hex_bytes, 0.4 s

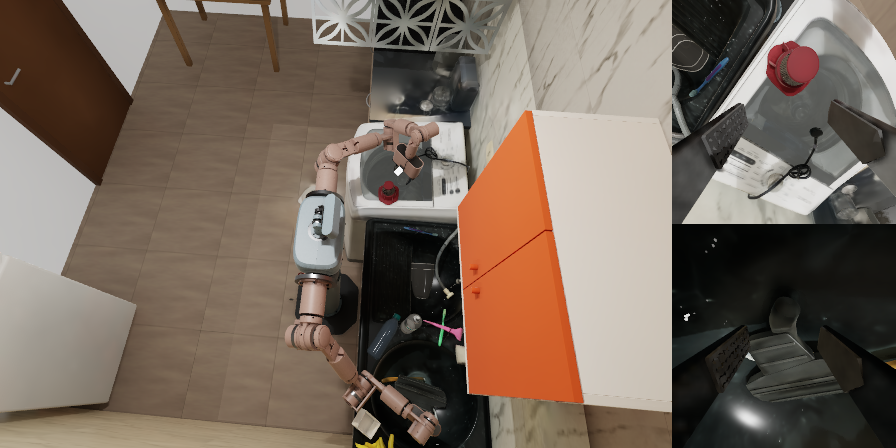R 363 1884 -164, 2 99 -11, -78 8 62, 68. L 325 1570 932, -2 100 2, -63 -3 78, 82. Camera 1826, 0 92 39, 100 0 0

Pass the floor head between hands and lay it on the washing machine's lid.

7F27F899479F7B48212A8800800800800800800000
